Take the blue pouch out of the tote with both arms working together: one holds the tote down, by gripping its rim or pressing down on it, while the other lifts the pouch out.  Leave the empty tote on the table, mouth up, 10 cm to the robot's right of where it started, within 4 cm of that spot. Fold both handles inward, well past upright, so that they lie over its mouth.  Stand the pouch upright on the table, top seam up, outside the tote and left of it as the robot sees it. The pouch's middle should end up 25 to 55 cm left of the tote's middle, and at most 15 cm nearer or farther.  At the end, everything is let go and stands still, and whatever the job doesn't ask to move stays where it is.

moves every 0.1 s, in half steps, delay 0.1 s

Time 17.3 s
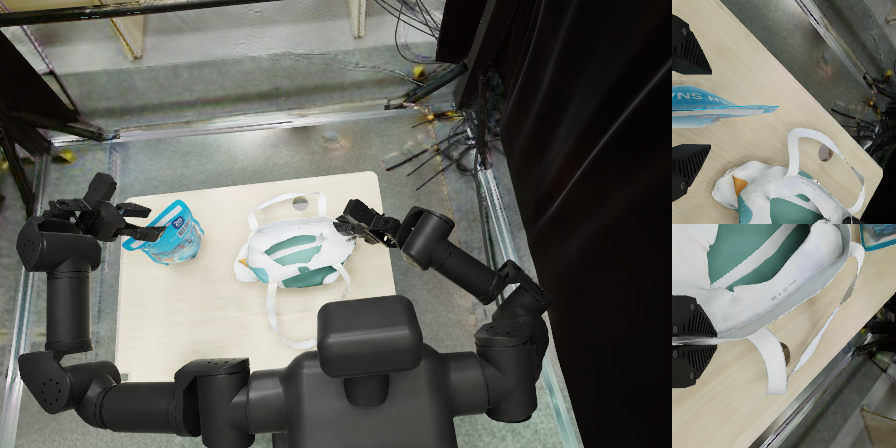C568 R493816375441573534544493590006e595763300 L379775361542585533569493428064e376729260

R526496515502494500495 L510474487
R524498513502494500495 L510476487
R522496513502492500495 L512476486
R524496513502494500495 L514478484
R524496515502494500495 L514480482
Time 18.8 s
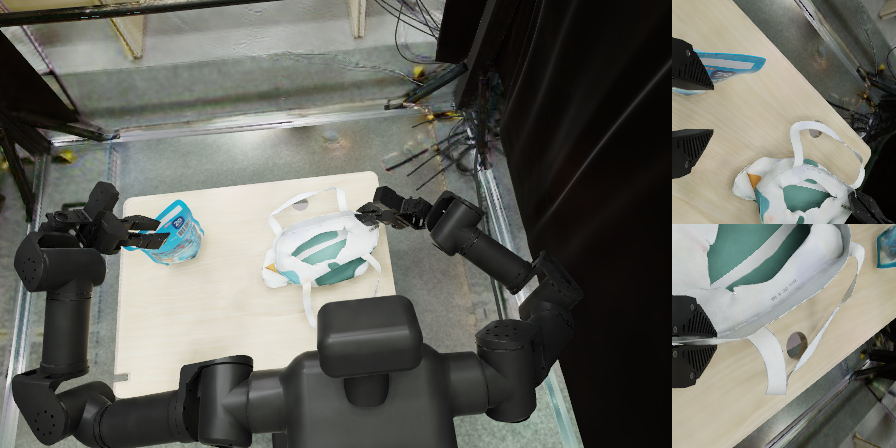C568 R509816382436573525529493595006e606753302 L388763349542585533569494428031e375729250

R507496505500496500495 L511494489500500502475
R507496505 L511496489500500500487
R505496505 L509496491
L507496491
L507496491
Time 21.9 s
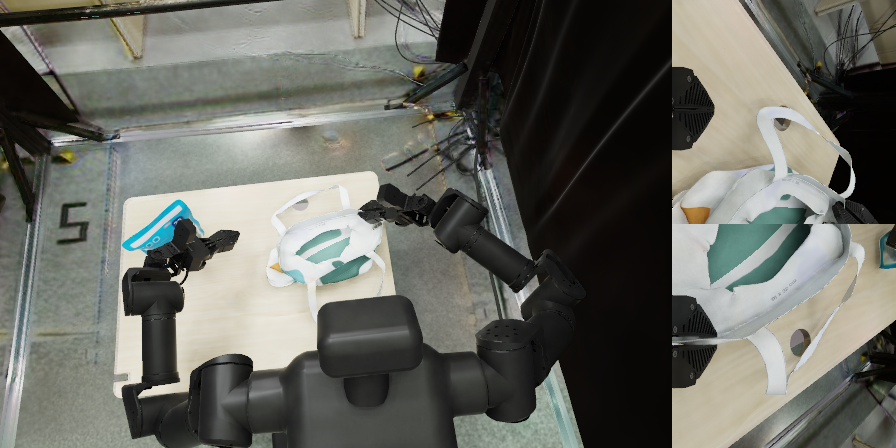C568 R511816383436573524528493596006e607752303 L427812366558561554568499427000e403769248

L555510519505506495500e522514517
L509504505
hold
hold
hold
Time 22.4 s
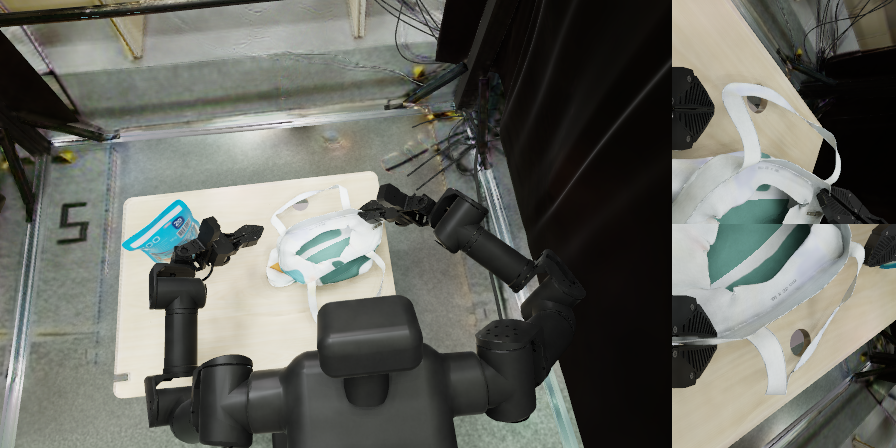C568 R511816383436573524528493596006e607752303 L438815370562556554566500424000e410773252

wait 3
L505510505
L508518513
L510524517
L508522515
L514518512
L520516514
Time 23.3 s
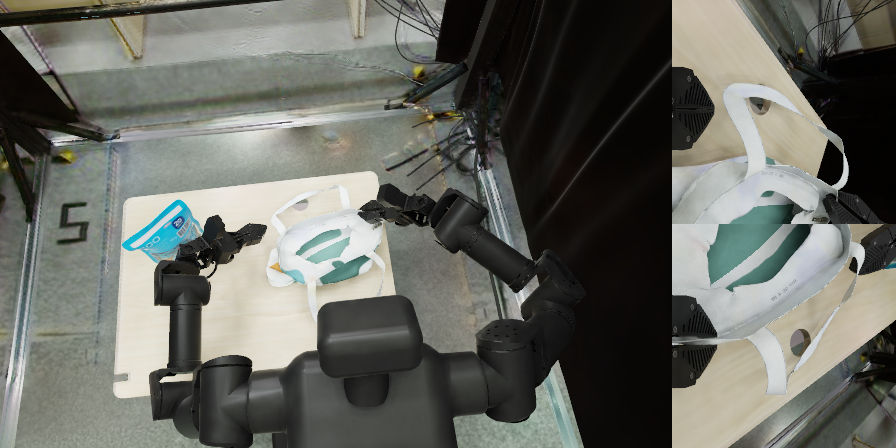C568 R511816383436573524528493596006e607752303 L440819373562556554565500424000e411774255

L526514513
L522514511
L523510509
L525508509
L530506510
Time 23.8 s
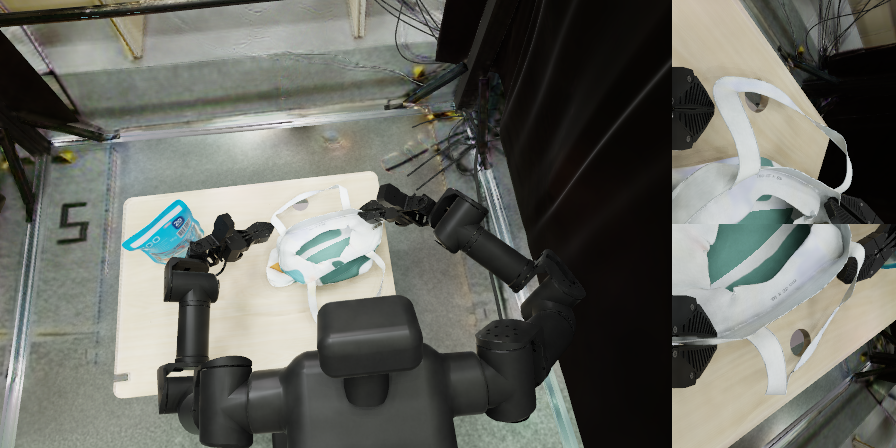C568 R511816383436573524528493596006e607752303 L445823375562557554565500424000e414775258

L527504509
L528498511
L528494513
L528488515
L519490510
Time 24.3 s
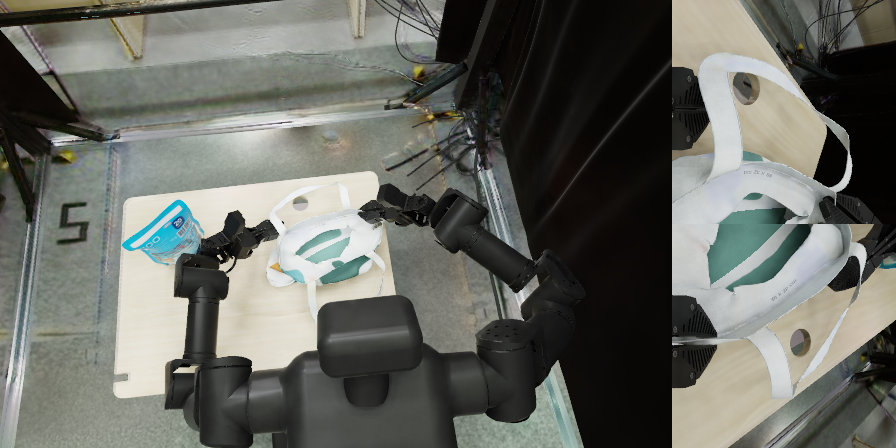C568 R511816383436573524528493596006e607752303 L452823378562557554565500424000e417776259

L509482509
L501474510
L499466510
L499468508
L499466506
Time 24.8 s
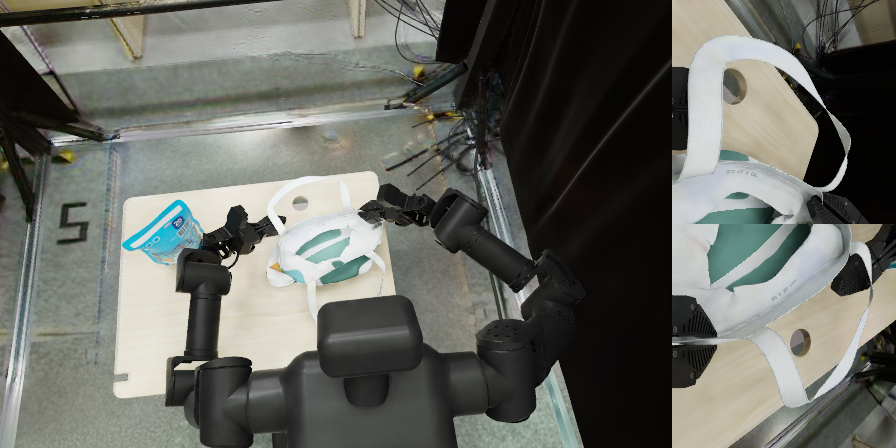C568 R511816383436573524528493596006e607752303 L453819379562557554565500424000e417776261

L500466502
L498464502
L500466502
L502466498
L505464495
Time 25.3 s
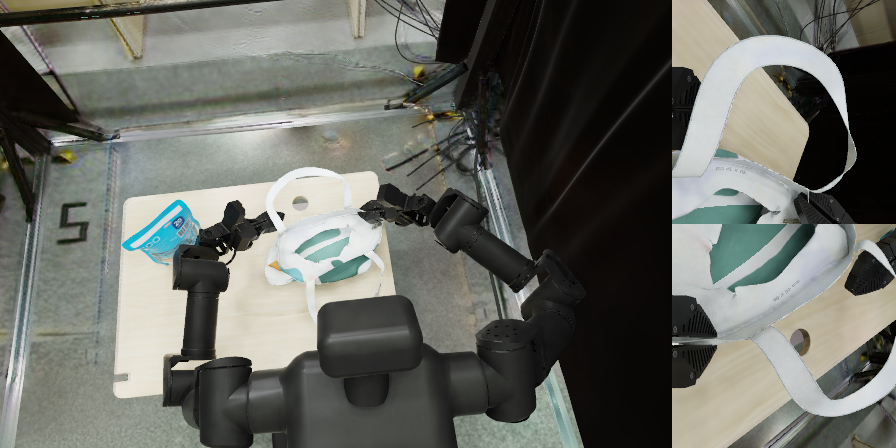C568 R510816383436573524527493596006e607752303 L453813380562557554565500424000e416775261

L505464491
L505470491
L504474487
L506474483
L506474481
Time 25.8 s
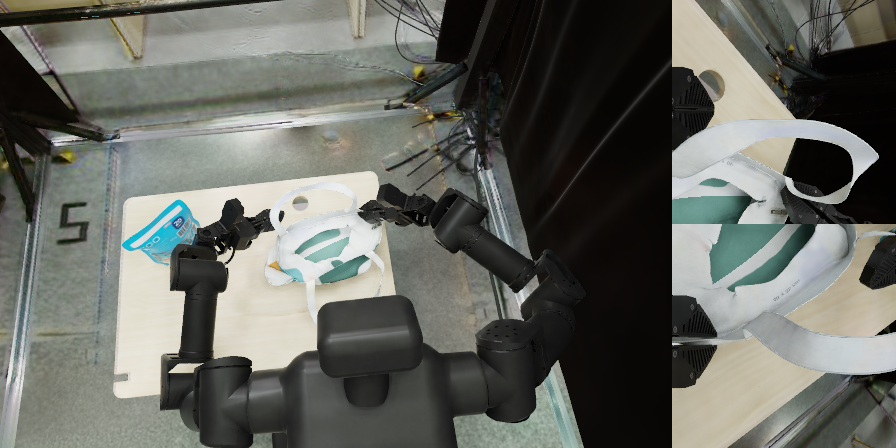C568 R510816383436573524527493596006e607752303 L454806378562557554565500424000e415775259

L506476483
L508480481
L509484477
L511486472
L509488475
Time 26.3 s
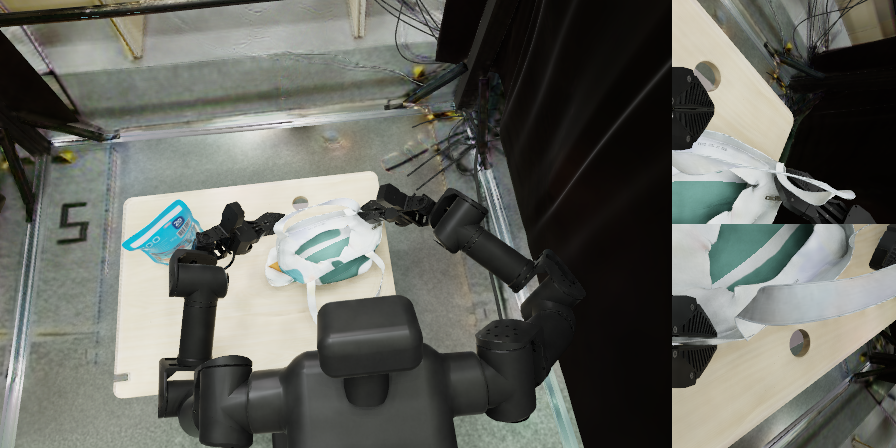C568 R510816383436573524527493596006e607752303 L456800373562557554565500424000e414775255

L509490475
L511494472
L512496470
L511498474
L509502475
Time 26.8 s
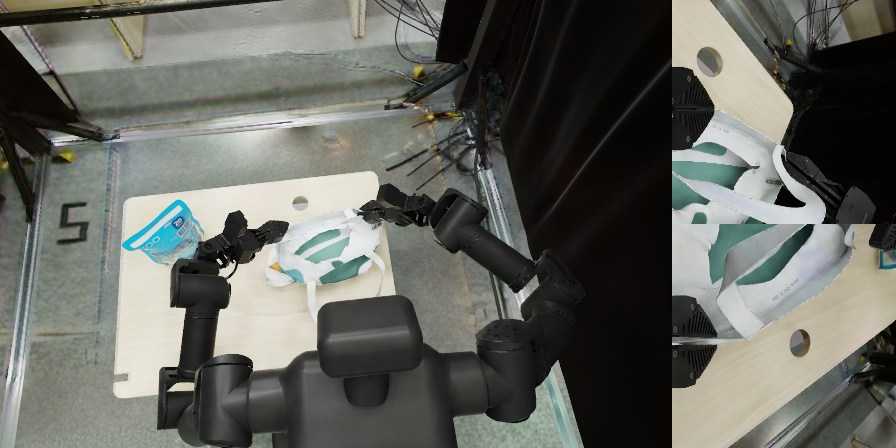C568 R510816383436573524527493596006e607752303 L458799366562557554565500424000e414776249

L509504473
L511508472
L511506474
L509512477
L507516479
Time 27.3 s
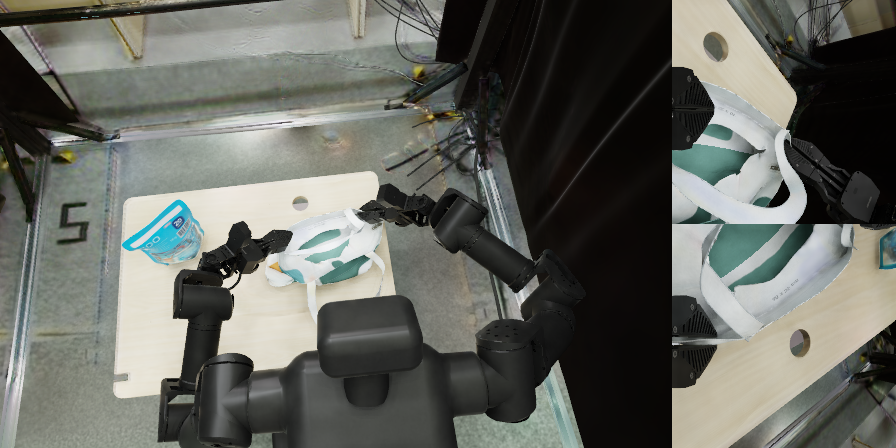C568 R510816383436573524527493596006e607752303 L461800360563556554565500424000e415776243

L507522479
L508518481
L506520481
L508520483
L506524481
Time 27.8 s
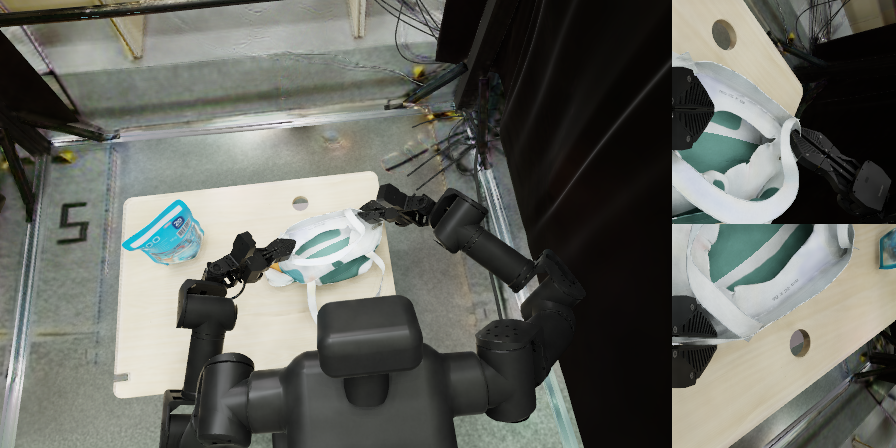C568 R510816383436573524527493596006e607752303 L463805355563556554565501424000e417776237

L506524481
L496510482
L486494482
L480484482
L478484483
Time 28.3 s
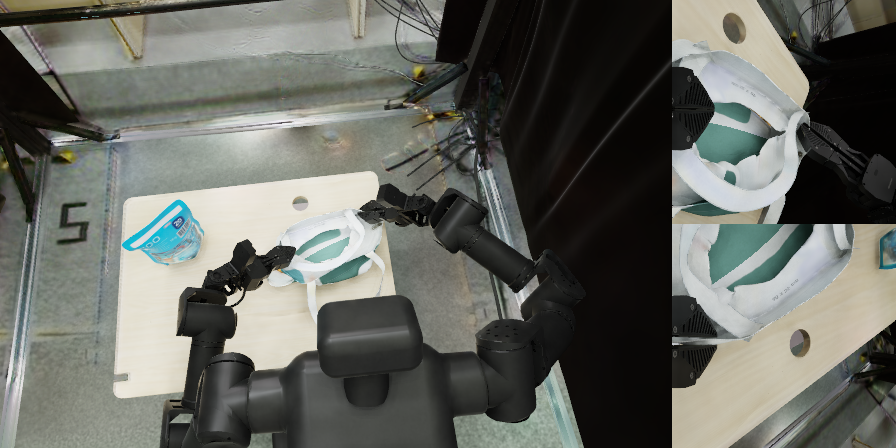C568 R510816383436573524527493596006e607752303 L462807352563556554565500424000e418775233

L484488486
L486486486
L486482482
L484480482
L484480482
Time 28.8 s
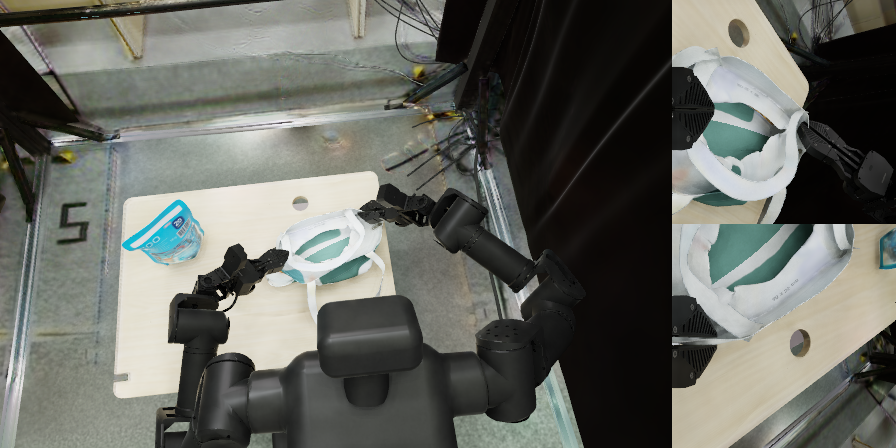C568 R510816383436573524527493596006e607752303 L458803347563556554565500424000e416773229

L488484485
L486484484
L486484482
L483482480
L485480480
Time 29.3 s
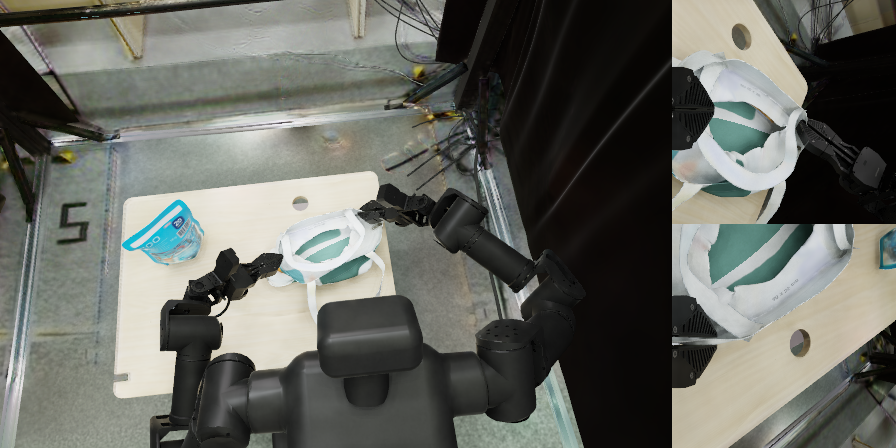C568 R510816383436573524527493596006e607752303 L455799343563556554565500424000e415771225

L488484485
L493492493
L498498496
hold
hold
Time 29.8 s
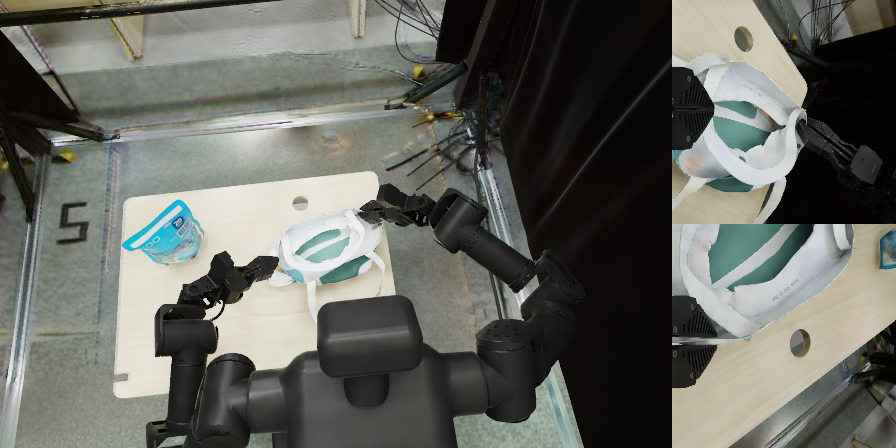C568 R510816383436573524527493596006e607752303 L453797341562556554565500424000e415770223

hold
L502502498e504500498
L505512495502504498500e504502498
L511528493501510496500e506502499
L516548484501516494500e506504501
L519558477501520494500e508504503
L522566467501522494500e508506503
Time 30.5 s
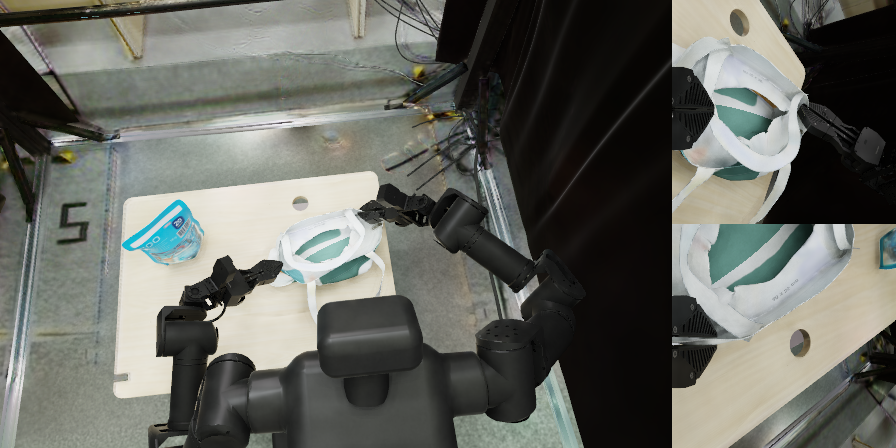C568 R510816383436573524527493596006e607752303 L455801339568554551560501420000e416771223

L525570456501524494500e508506503
L525574446501524496500e510506501
L525572442501524496500e510506503
L527566440499524494500e508504503
L521556445499520496500e506504503
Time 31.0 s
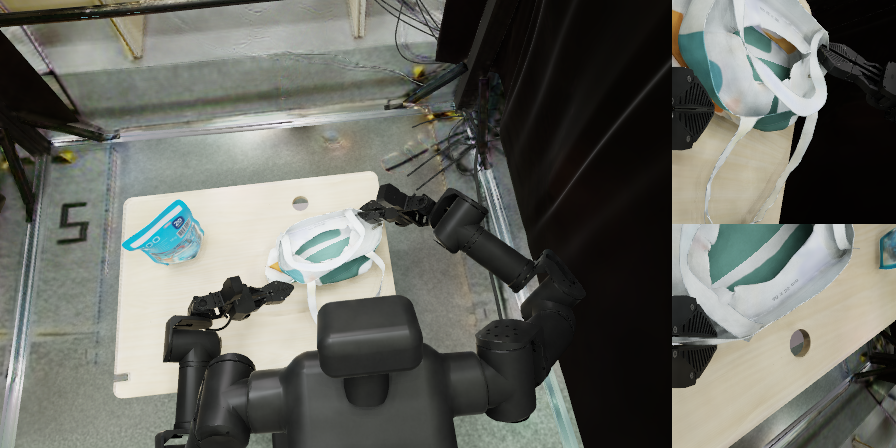C568 R510816383436573524527493596006e607752303 L462818326581549534538501408000e418772223

L516542456500514498500e506502501
L510526470500508498500e504502499
L506514485e502500500
L501506496
hold
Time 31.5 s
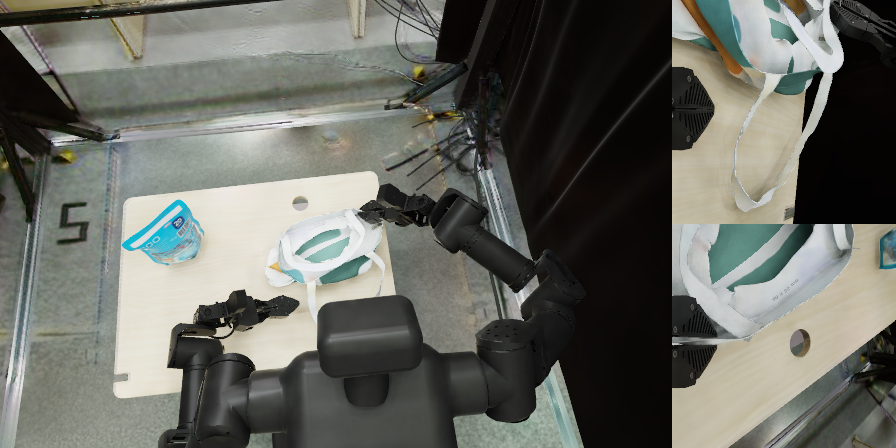C568 R510816383436573524527493596006e607752303 L465825318584547526530501405000e419772223

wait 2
L513504504
L523504509
L530504510
L526502511
L526502511
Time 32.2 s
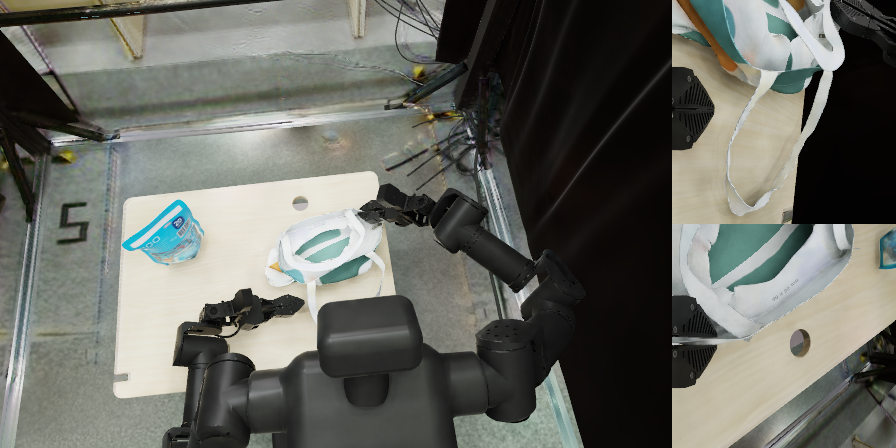C568 R510816383436573524527493596006e607752303 L469827319584547526530500405000e421773224

L528502511
L532502510
L525502509
L525500507
L527500507
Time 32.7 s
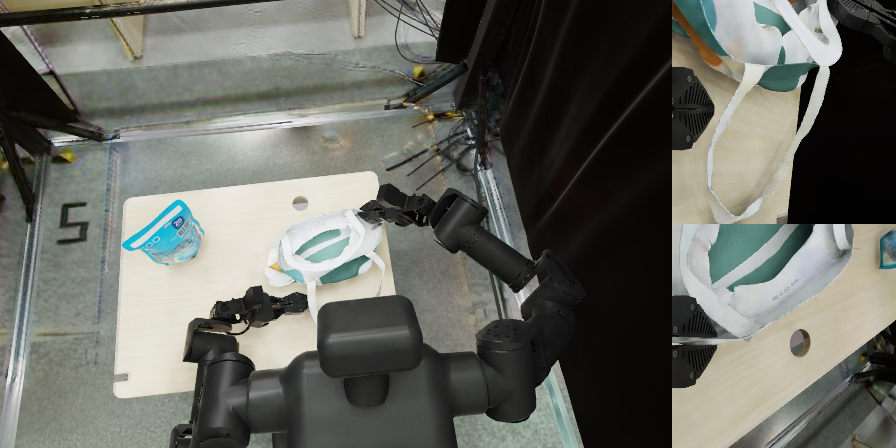C568 R510816383436573524527493596006e607752303 L474828321584547526530500404000e423775225

L533498506
L527498507
L524490501e494496497
L522482495e491494491
L523478489
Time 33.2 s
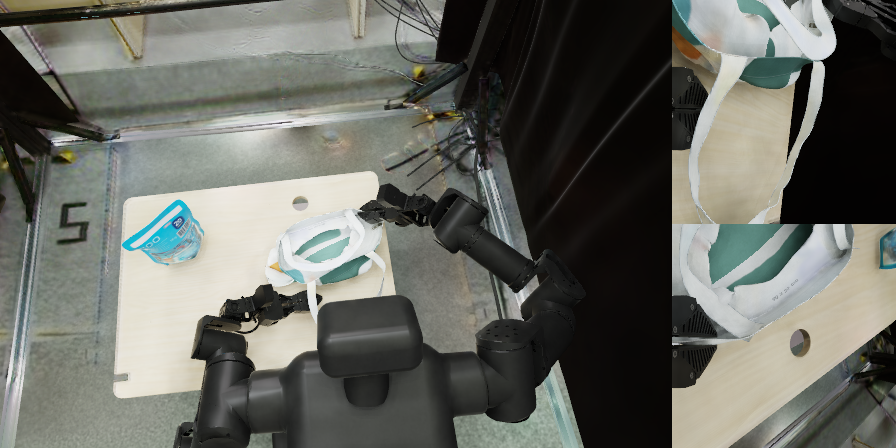C568 R510816383436573524527493596006e607752303 L481827322584547527530500405000e424775225

L517486492
L511482493
L507476491
L507470491
L505476493
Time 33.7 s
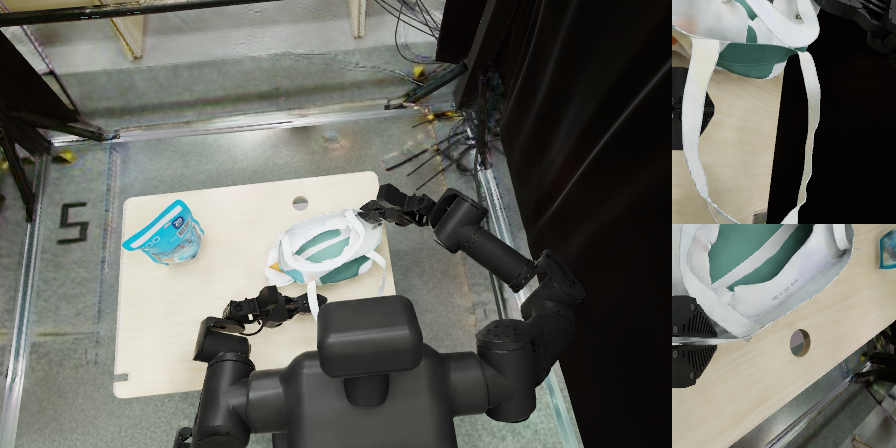C568 R510816383436573524527493596006e607752303 L484822320584547526530500405000e424774222

L502474498
L498472502e488494498
L499468506e486494500
L499472504
L497472508
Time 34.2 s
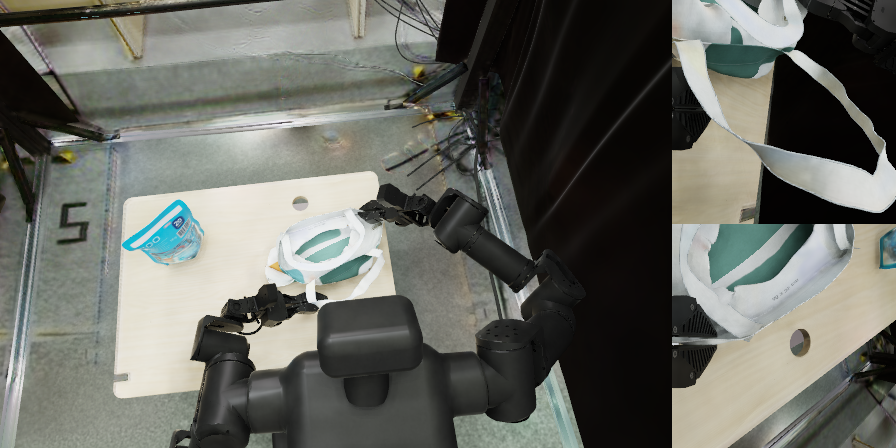C568 R510816383436573524527493596006e607752303 L485816320584547526530500405000e423773221

L493474511
L494470515
L494474515
L492476517
L490476519
